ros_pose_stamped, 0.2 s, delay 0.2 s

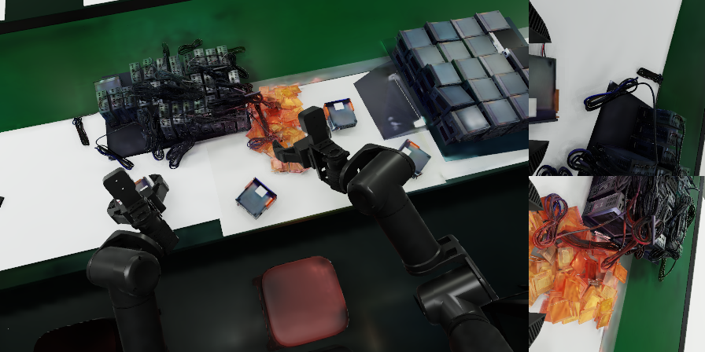R 665 -126 69, 78 22 -59, 29 -96 2, 94. L 615 294 53, 72 31 -62, 40 -92 0, 94. Camera 235 50 885, 37 -9 -92, -24 -97 0
right_pose: {position: {x: 0.6649, y: -0.1256, z: 0.0695}, orientation: {x: -0.881, y: -0.134, z: -0.451, w: 0.056}}
right_gripper: {position: 0.0944}
left_pose: {position: {x: 0.6151, y: 0.2944, z: 0.0531}, orientation: {x: -0.881, y: -0.185, z: -0.427, w: 0.088}}
left_gripper: {position: 0.0944}

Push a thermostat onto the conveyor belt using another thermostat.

right_pose: {position: {x: 0.5416, y: 0.0040, z: 0.0547}, orientation: {x: -0.861, y: -0.257, z: -0.421, w: 0.126}}
right_gripper: {position: 0.0941}
left_pose: {position: {x: 0.6152, y: 0.2944, z: 0.0532}, orientation: {x: -0.881, y: -0.185, z: -0.427, w: 0.089}}
